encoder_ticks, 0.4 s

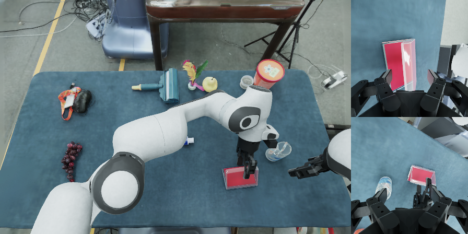R joints -19 -21 -13 -149 8 122 77, 343 -414 240, 1 22 -97, -39 90 20, 85. L joints -12 81 -68 -62 36 89 -21, 369 -293 66, -62 2 -79, -79 -1 62, 68. Camera 239 -27 856, 41 -1 -91, -2 -100 0
1833,1804,1904,350,2139,3439,2926,85,1913,2973,1275,1341,2462,3061,1811,68

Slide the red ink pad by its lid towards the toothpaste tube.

1825,1812,1908,353,2128,3427,2930,85,1916,2975,1278,1339,2435,3063,1821,68
